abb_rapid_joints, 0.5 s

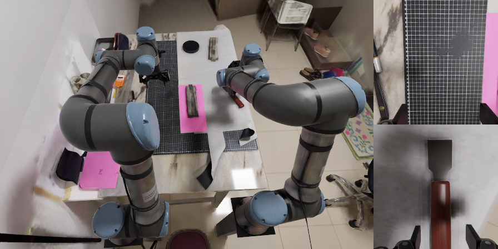R joints -83 -118 -95 -57 90 -17, 640 -330 61, 0 0 -100, 41 -91 0, 58. L joints -92 -113 -85 -72 90 -1, 635 126 172, 0 0 -100, -1 -100 0, 88. Camera -98 7 987, 51 -3 -86, -7 -100 -1
T_ROB_R: MoveAbsJ [-82.9,-118.0,-95.3,-56.5,90.1,-17.0], vmax, fine, tool0;
T_ROB_R: g_MoveTo 58.2;
T_ROB_L: MoveAbsJ [-92.0,-113.0,-84.9,-72.3,89.8,-1.4], vmax, fine, tool0;
T_ROB_L: g_MoveTo 87.6;

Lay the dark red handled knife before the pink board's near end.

T_ROB_R: MoveAbsJ [-82.7,-121.7,-96.4,-52.2,90.1,-17.3], vmax, fine, tool0;
T_ROB_R: g_MoveTo 17.9;
